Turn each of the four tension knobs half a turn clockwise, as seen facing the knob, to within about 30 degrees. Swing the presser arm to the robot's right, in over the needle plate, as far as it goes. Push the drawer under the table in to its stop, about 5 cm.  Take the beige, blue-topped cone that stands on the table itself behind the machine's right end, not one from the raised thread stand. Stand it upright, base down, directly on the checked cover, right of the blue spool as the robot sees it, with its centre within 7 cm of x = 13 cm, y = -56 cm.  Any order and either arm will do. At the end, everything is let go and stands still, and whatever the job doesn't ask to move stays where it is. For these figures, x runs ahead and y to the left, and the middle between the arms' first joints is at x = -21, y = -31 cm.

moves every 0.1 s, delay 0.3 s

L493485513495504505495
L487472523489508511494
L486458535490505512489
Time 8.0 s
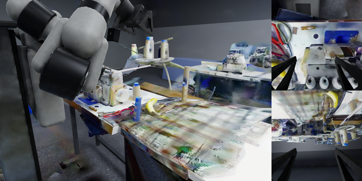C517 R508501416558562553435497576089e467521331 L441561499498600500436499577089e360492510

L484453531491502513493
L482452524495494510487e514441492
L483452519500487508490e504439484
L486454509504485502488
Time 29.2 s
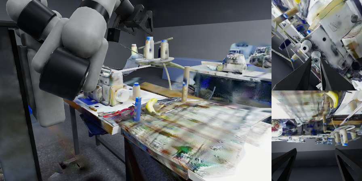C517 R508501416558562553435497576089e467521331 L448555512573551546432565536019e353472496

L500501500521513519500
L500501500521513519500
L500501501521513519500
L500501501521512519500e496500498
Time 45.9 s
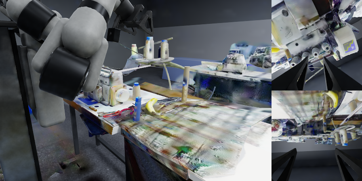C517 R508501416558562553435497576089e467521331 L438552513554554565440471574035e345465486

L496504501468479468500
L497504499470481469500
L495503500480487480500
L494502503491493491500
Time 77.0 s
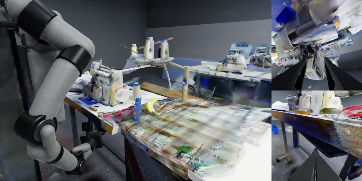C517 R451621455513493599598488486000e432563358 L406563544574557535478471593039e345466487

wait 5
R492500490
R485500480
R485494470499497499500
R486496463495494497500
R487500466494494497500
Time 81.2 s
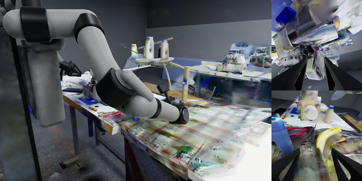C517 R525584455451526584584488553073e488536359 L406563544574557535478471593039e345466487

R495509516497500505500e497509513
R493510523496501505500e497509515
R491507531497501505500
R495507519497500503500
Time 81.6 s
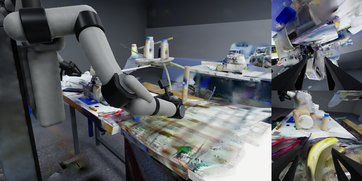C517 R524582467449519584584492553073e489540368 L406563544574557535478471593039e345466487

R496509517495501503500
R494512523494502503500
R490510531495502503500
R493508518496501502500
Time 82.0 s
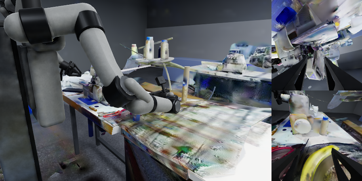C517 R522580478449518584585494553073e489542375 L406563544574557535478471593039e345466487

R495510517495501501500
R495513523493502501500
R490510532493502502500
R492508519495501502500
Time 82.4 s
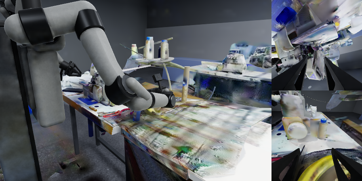C517 R519579489450519585586496552073e489542381 L406563544574557535478471593039e345466487

R495509518494501500500e496504514
R494515522491502499500e496503518
R490511529493503500500
R491510519495501500500
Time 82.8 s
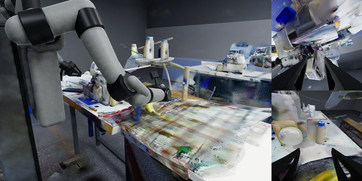C517 R516579500451523584586497551073e489542389 L406563544574557535478471593039e345466487

R497512512494502500500
R498515510493502500500
R496515510493502501500
R495512510494501501500
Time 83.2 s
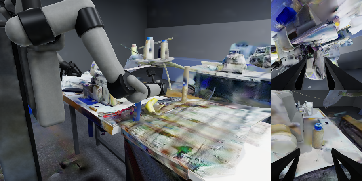C517 R514578511454526585587497549073e488542395 L406563544574557535478471593039e345466487

R497513506495501500500
R498514503495501500500
R498515501495501501500
R498515501494501501500
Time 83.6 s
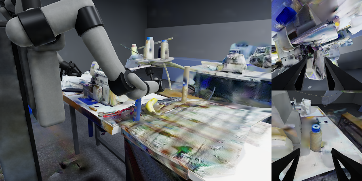C517 R512578516455529585588497548073e488541399 L406563544574557535478471593039e345466487

R499515501494501501500
R499514501495501501500
R499515499495501501500
R500515497495501501500
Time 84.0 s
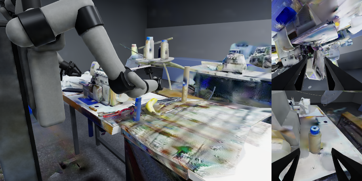C517 R511578519456531584588498547073e488540401 L406563544574557535478471593039e345466487

R500515495496501501500
R500516494496501501500
R500516494496501501500
R500515494496500501500
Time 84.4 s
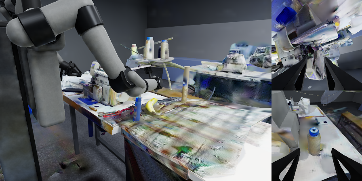C517 R511577520456531584588498547073e488540403 L406563544574557535478471593039e345466487

R500515494496500501500
R499511495497500501500
R499507497
R499505498
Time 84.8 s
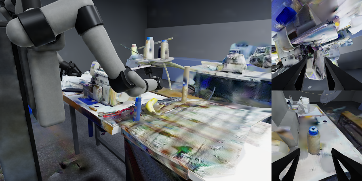C517 R512579520457532584589498546073e488540403 L406563544574557535478471593039e345466487

R500503499
R500503499
R500502499
hold
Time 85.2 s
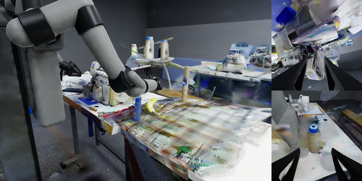C517 R512580520457533584589499546073e488540403 L406563544574557535478471593039e345466487

hold
R492502511499500500500
R485504522498501499500
R479502531
R483499533
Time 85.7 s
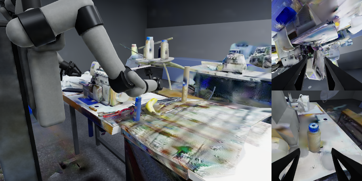C517 R511582520457534583589500546073e487540405 L406563544574557535478471593039e345466487

R492496521
R493495519
R495497519
R494497517
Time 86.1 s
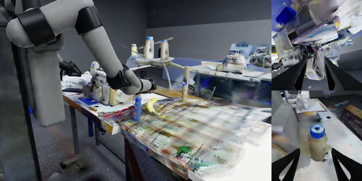C517 R502586530456536582588503547073e484539413 L406563544574557535478471593039e345466487

R494493517
R499494515
R497495514
R497493510
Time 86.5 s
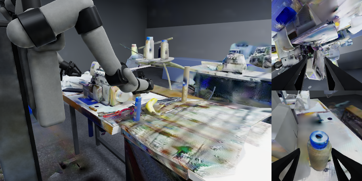C517 R500588534456537582588502547073e482538419 L406563544574557535478471593039e345466487

R500492506502500499494
R503494503501500499494
R503494502501500499488
R503494503502500499488
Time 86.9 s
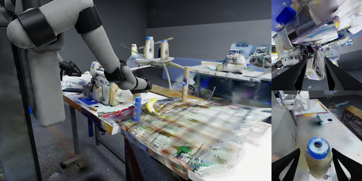C517 R499588537456536582588502547071e481536422 L406563544574557535478471593039e345466487

R502495502502500499488
R501495502501500500488
R500498501500500500488
R501498501500500500488
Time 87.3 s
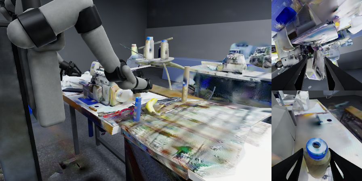C517 R500587538457536582589501546053e481536423 L406563544574557535478471593039e345466487

R501498500500500500494
R501499500500500500494
R500493500500500500494
R500486500500500500504
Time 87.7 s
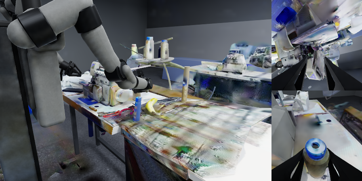C517 R500587538457536583589501546048e481536422 L406563544574557535478471593039e345466487

R501488500
R503498498e499505496
R502503498
R501503499
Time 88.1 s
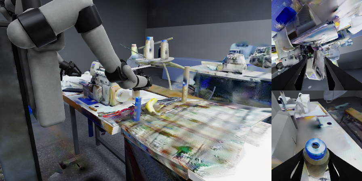C517 R499581539456535583588500547048e482536421 L406563544574557535478471593039e345466487

R500504498
R500502499
R499502499
R500502499
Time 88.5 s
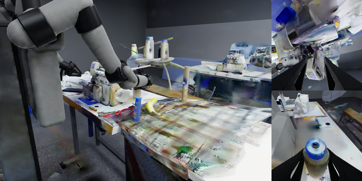C517 R500581538457536583589499546048e482536420 L406563544574557535478471593039e345466487

hold
hold
hold
R507499487502499505500
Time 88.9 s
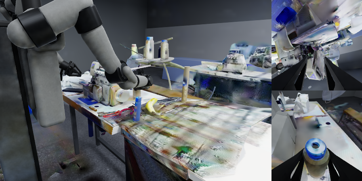C517 R500582538457536583589500546048e482537419 L406563544574557535478471593039e345466487

R514497474503497510500
R521499467504497511500
R520499466504497510500
R515495467504495511500
R514495467505495511500
R511496480503498506500
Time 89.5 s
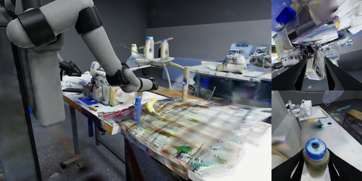C517 R506581527448525582586511551048e484539415 L406563544574557535478471593039e345466487

R508496479503497505500
R507493472505494507500
R510490466506494508500
R511495477503498504500e502504489
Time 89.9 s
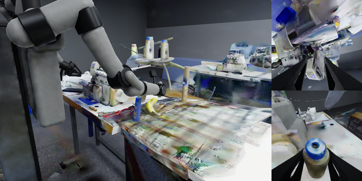C517 R510579517441515579580519556048e486540409 L406563544574557535478471593039e345466487

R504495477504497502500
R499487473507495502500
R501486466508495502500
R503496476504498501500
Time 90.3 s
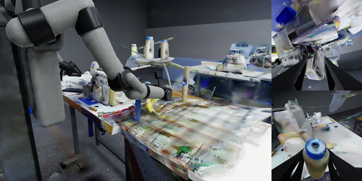C517 R513576506435505576575521563048e487542404 L406563544574557535478471593039e345466487

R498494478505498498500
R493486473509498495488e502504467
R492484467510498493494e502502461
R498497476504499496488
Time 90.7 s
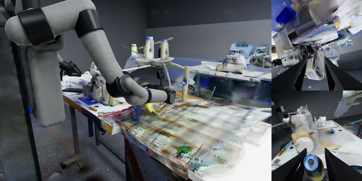C517 R513571496431497573572516568040e487544395 L406563544574557535478471593039e345466487

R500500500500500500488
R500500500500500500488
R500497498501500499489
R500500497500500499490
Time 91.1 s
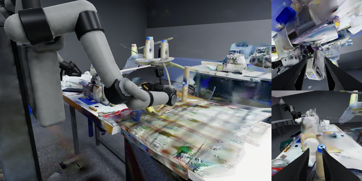C517 R511567487430495571571507571021e487545387 L406563544574557535478471593039e345466487

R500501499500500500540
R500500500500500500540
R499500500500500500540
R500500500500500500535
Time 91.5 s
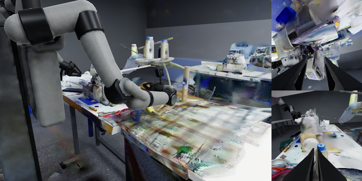C517 R511567487429496571570506571019e487545387 L406563544574557535478471593039e345466487

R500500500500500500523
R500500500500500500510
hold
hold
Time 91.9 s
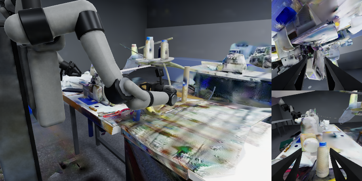C517 R511567487429496571570506571072e487545387 L406563544574557535478471593039e345466487

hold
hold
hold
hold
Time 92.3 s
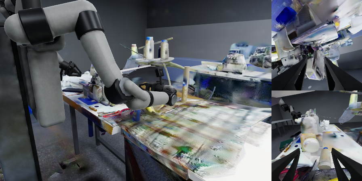C517 R511567487429496571570506571073e487545387 L406563544574557535478471593039e345466487

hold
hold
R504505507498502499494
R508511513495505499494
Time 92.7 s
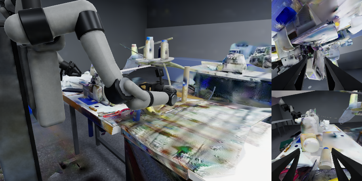C517 R511567487429496571570506571073e487545387 L406563544574557535478471593039e345466487

R510513518494506498494
R508510520495505497500
R508511520495505496500
R507512519494505496500e505491513
R505513519494505495500e505491512
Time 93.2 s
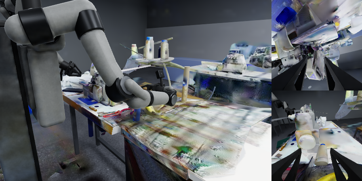C517 R515572492434503575575508566066e488544390 L406563544574557535478471593039e345466487

R505512519495505493500
R503511519495504492500
R499513519495504491500
R493513516494504488500
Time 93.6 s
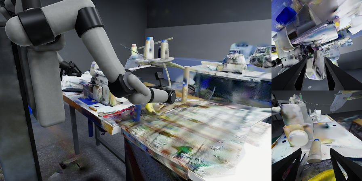C517 R517578499440514579580508559066e489541395 L406563544574557535478471593039e345466487

R489512513493503486500
R485507506492501488500
R489505497492502491500
R492503495493502493500
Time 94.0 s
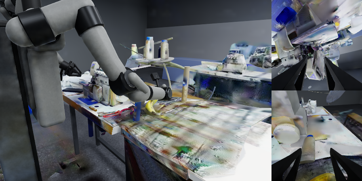C517 R514583506447529580583499555066e490540395 L406563544574557535478471593039e345466487

R497503497496501496500
R498502497496501498500
R497499496496501498500
R496498496496501498500
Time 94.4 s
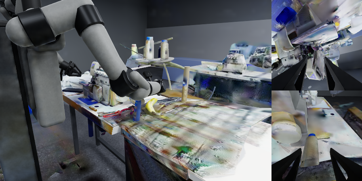C517 R509584506451540578584496555066e491539390 L406563544574557535478471593039e345466487

R497498497496501498500
R498498497496501498500
R497496498496501499500e500500495
R499497498497502499500e500501496
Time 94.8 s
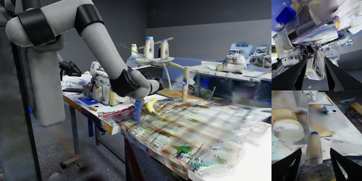C517 R508584504453546576584497554066e492538388 L406563544574557535478471593039e345466487

hold
R502504497
R502504498
R502503499
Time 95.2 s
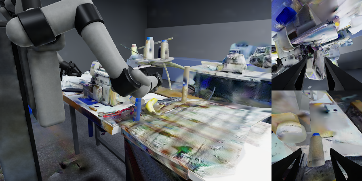C517 R506581504454548575584497554066e492538386 L406563544574557535478471593039e345466487

R502502500
R502501500
hold
hold
hold
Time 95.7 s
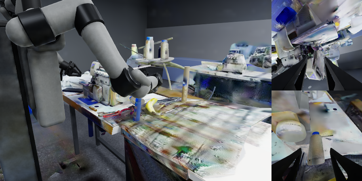C517 R507582503454549575585498553066e492538386 L406563544574557535478471593039e345466487

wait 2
R500503500500499499500
R500506500499499497500
R500506501499499497500
R499504503500499497500
R499503503500499497500
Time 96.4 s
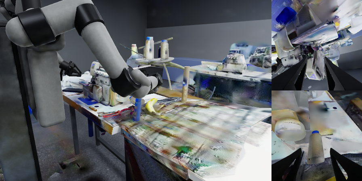C517 R507584503456551574585497553066e492538386 L406563544574557535478471593039e345466487

R499502503500499497500
R499503503500498497500
R500503503500499496500
R499502503500499496500
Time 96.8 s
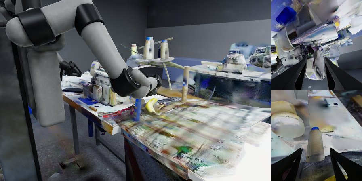C517 R507587503457554573584495553066e492538386 L406563544574557535478471593039e345466487

R499501503
R499500504500499498500
R499501505499499498500
R498502505499500498500
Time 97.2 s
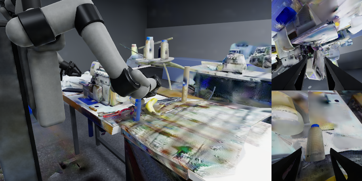C517 R507590503459557572584493554066e492538387 L406563544574557535478471593039e345466487

R498503505499500498500
R498503503
R498503504499500498500
R499503504499500497500
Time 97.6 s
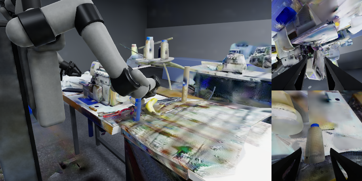C517 R507591504460559571584491554066e492538388 L406563544574557535478471593039e345466487

R498504504498500498500
R499504504498500498500
R500502504
R499502504499500498500
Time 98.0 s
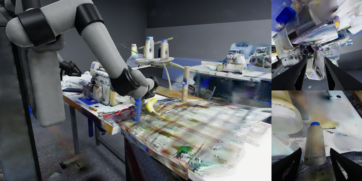C517 R506593505462561569584490554066e491538390 L406563544574557535478471593039e345466487

R499503503499500497500
R497503504499500497500
R498503504498500498500
R498502504
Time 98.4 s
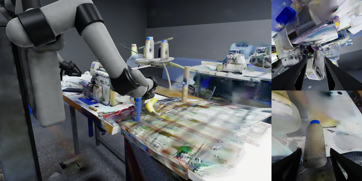C517 R506595505464564568583489554066e491538391 L406563544574557535478471593039e345466487

R499502504499499498500
R499503503499499497500
R498504504499500497500
R498503504498500498500
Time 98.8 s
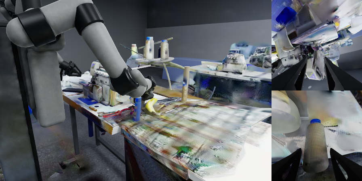C517 R505597506466566567583488554066e491538392 L406563544574557535478471593039e345466487

R498502504
R499502504499499498500
R499503504499499497500
R498504504499500498500
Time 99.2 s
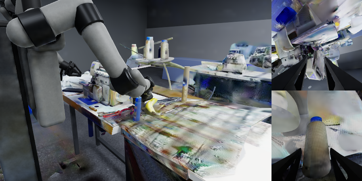C517 R504600507468569565583487554066e490539394 L406563544574557535478471593039e345466487

R498503504498500498500
R499502503
R499500503
R500499502
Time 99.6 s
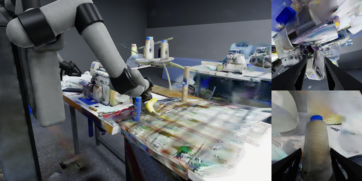C517 R504602508470571564583486555066e490539395 L406563544574557535478471593039e345466487

R500498502
R500498502
R500498502
R500498502
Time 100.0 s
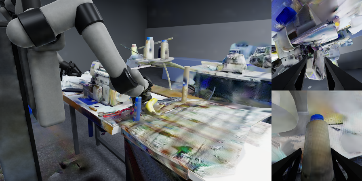C517 R504602508470572563582486555066e490538396 L406563544574557535478471593039e345466487

R500498501
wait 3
R500500500500500500492
R500500500500500499492
R500500500500500500485
R500500500500500500485
R500500500500500500485
